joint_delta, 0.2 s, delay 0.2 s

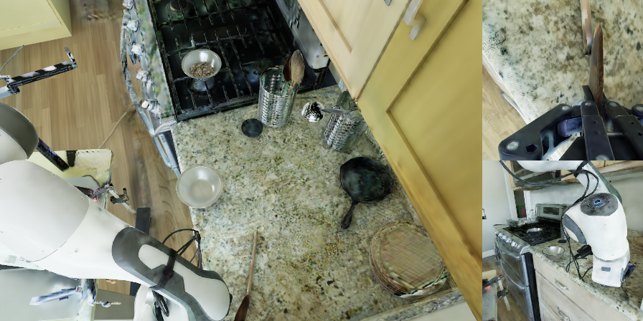R joints -8 24 -22 -123 76 151 11, 559 -281 37, 51 13 -85, 84 -28 46, 7. Camera 561 -267 945, 4 44 -90, 100 -8 1

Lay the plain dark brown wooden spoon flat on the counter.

R486504510501530486467494
